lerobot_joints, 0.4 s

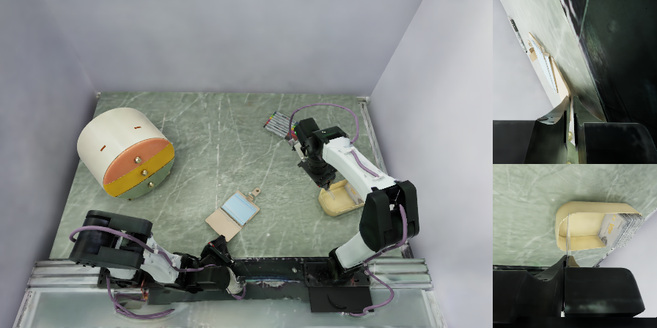R joints 19 90 69 -67 17 -13, 249 -276 120, 14 -25 -96, 51 -81 29, 1. L joints -98 93 16 27 -46 53, 105 45 11, 64 -55 -54, -39 37 -84, 4. Camera -180 10 948, 52 -4 -85, -1 -100 4
{"right_j1.pos": 19.1, "right_j2.pos": 89.5, "right_j3.pos": 69.4, "right_j4.pos": -67.1, "right_j5.pos": 16.6, "right_j6.pos": -13.4, "right_grip.pos": 1, "left_j1.pos": -98.1, "left_j2.pos": 93.0, "left_j3.pos": 16.1, "left_j4.pos": 27.3, "left_j5.pos": -45.6, "left_j6.pos": 52.5, "left_grip.pos": 4}

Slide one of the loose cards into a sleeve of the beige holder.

{"right_j1.pos": 31.3, "right_j2.pos": 94.8, "right_j3.pos": 74.8, "right_j4.pos": -70.4, "right_j5.pos": 17.0, "right_j6.pos": -3.8, "right_grip.pos": 0, "left_j1.pos": -98.1, "left_j2.pos": 93.0, "left_j3.pos": 16.1, "left_j4.pos": 27.3, "left_j5.pos": -45.6, "left_j6.pos": 52.5, "left_grip.pos": 0}
